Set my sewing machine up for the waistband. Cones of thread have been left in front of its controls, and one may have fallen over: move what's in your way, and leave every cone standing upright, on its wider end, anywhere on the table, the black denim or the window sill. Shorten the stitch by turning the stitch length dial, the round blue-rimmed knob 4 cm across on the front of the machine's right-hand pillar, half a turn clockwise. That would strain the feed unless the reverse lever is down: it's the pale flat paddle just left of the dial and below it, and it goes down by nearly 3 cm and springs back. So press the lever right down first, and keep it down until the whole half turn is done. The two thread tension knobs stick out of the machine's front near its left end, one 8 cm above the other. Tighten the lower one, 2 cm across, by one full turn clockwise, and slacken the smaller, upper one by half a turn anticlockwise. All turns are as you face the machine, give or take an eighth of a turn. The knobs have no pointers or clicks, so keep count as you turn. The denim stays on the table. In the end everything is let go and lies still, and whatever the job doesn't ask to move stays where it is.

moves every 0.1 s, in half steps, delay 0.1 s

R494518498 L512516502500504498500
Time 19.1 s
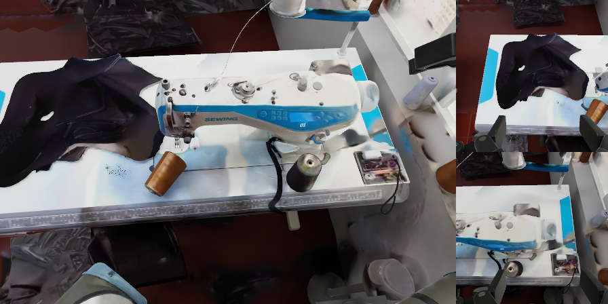C563 R582587330494588546599501511087 L403587313494588548599500513088

R488536496 L522532504500508498500
R474574492498500500500 L544562508498514494500
R468596490496500500500 L558580512498520494500
R460620488494500498500 L574602515498524490500
R458624488494502498500 L578608517500526492500
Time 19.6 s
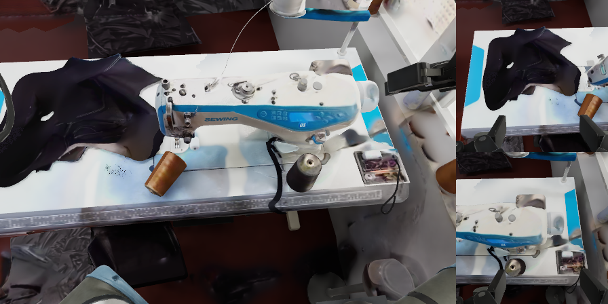C563 R578601329494589545599501511087 L411599315501588547600496504088

R454628486 L580612515498526490500
R456628486496502500500 L580610515498528490500
R456630486496500500500 L580612515498528490495
R456630488494500500500 L580612517498526490495
R456630486 L580612517498526490494
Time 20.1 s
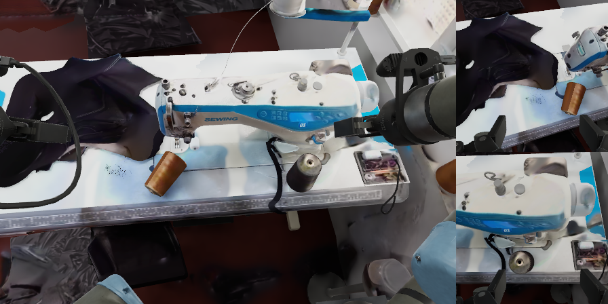C563 R568630326495591541599501510087 L428624318517588544598489484085

R456630486494502498500 L580612515498526490500
R460622486 L580612515498528490500
R462612490494502498500 L580612515498526490500
R474582492 L580612515498526490500
R480558494 L580612513498526490500
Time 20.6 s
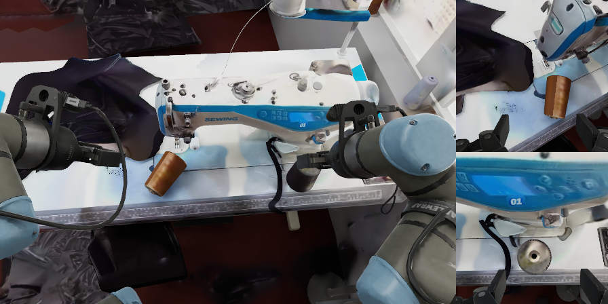C563 R559657323496592538600500509087 L446649322533587538592481465081

R492526496 L574604513498526492500
R496512498 L568596511498524492500
L552570508498516494500
L538550504498512494500
L518522502500506498500
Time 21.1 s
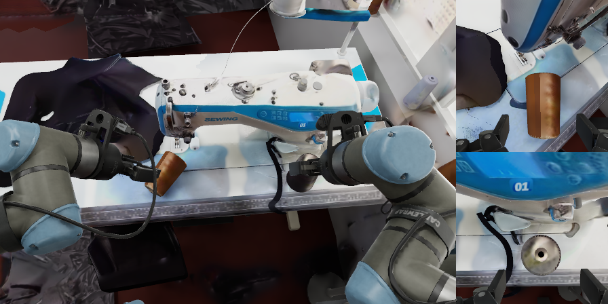C563 R557662322496593538600500509087 L460670324544585530583475451081

L508510500
hold
hold
hold
R500516506 L510518502
R498530512 L518536504
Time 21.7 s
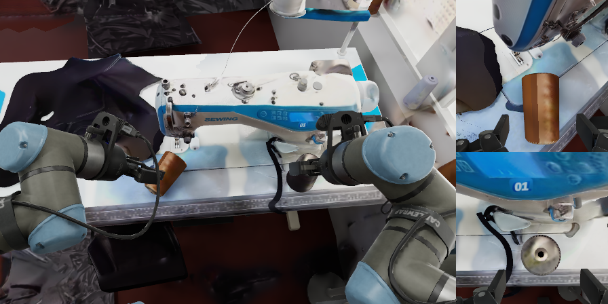C563 R557662322496593538600500509087 L462672324545585529582474449081

R498548518 L524558504
R498552520 L524564504
R500558522 L522560504
R500558524 L520552502
R500548520 L510528500500500500477
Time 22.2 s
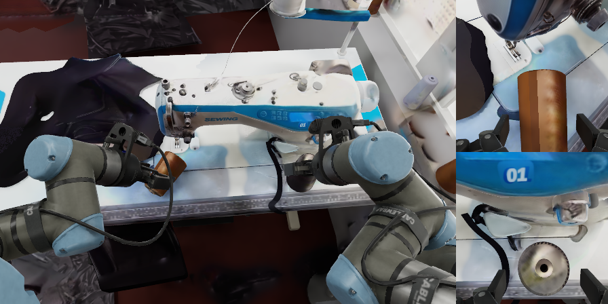C563 R556672327496593538600500509087 L466684326545585529582475449081

R500540516 L504514498500500500477
R500520508500500500476 L500500500500500500460
R500510502498500500476 L500500500500502500476
R500500500500500500460 L500500500500502500479
R500500500500502502474 L500500500500502500479
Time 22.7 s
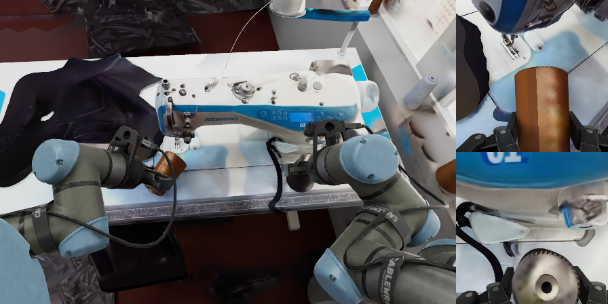C563 R556679329497593537600500509067 L468686326545585529582475448060

R498498502500502502479 L500490490500500500479
R498500500500502502480 L502480480
R500488502500500500480 L502474476
R500476502 L500476478
R500470500 L498486488
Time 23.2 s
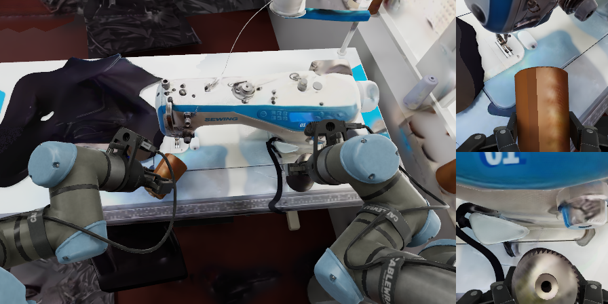C563 R556678329496593537600500508064 L468683322545585529581475448060

R498472500 L498492494
R498482502
R498490502
hold
hold
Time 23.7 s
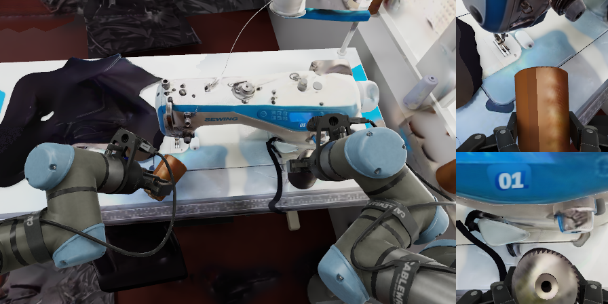C563 R556674329496593537600500508064 L468682321545585529581475448060

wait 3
R492484494 L500484490492494498490
R486468488 L502468480484490498490
R468442478 L498454474468480496490
R458428472 L496454472458474494490
R426440473 L488470482434460489490
R406462481 L482488490420450487490
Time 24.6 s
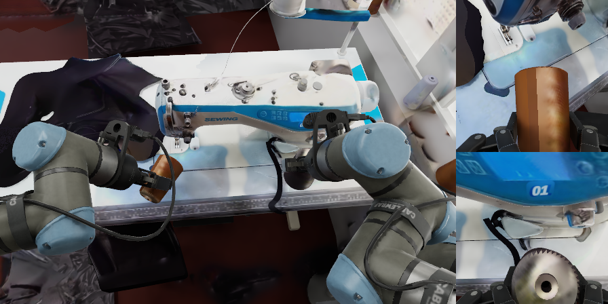C563 R550664325496593537600501508064 L467674317545588516586462466060

R382486489 L474500500406442485490
R376492493500498498490 L474500498402440483490
R388520503 L470498502400438483490
R406542513 L472500502400436483490
R438562521 L470498502400436483490
